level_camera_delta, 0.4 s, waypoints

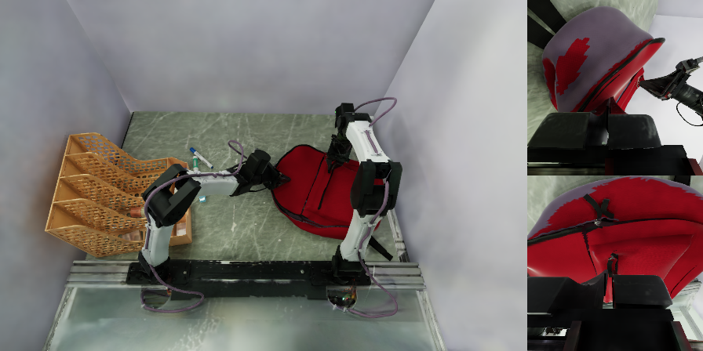R 283 841 557, 5 99 15, 92 1 -39, 8. L 114 872 519, 67 55 50, 44 -83 33, 0. Camera 960, 3 85 52, 100 -3 0

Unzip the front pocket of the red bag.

R509491525501501498497 L488526490493501509500
